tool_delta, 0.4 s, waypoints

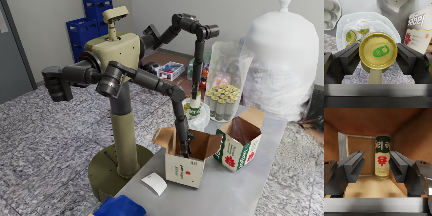R 129 830 797, 22 94 -26, -29 -19 -94, 44. L 187 652 1087, 1 100 0, -28 1 -96, 55. Camera 982, 0 56 83, 100 0 0

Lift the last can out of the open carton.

R492497538495501499502 L500500500500500500486
